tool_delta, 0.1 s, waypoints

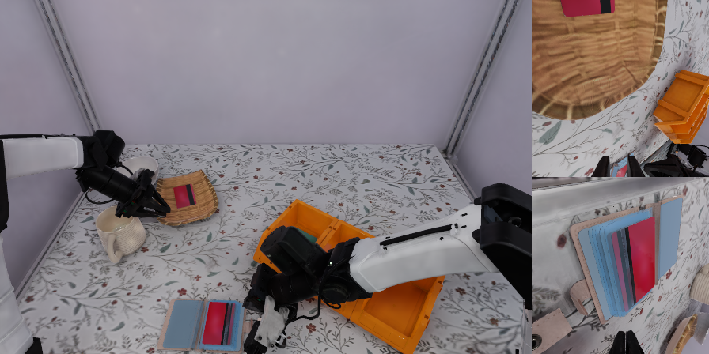R -44 617 342, -67 73 15, -71 -69 15, 0. L -251 569 550, 68 73 7, 71 -68 19, 12. Camera 668, -1 65 76, 100 2 0

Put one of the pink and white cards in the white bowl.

R500500500 L416517504494497511499
